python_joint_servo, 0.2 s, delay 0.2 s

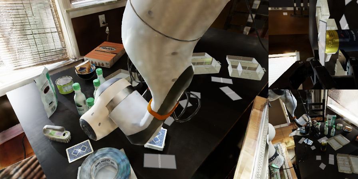R joints 58 51 -29 -113 -43 103 61, 480 9 147, 3 -98 -17, -1 17 -99, 41. Camera 195 495 546, 49 -63 -60, -80 -60 -3
arm.servo_j([1.016, 0.882, -0.507, -1.974, -0.752, 1.799, 1.066])
arm.gripper.move(0.041)

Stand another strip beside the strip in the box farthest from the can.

arm.servo_j([1.008, 0.879, -0.504, -1.955, -0.741, 1.751, 1.055])
arm.gripper.move(0.042)
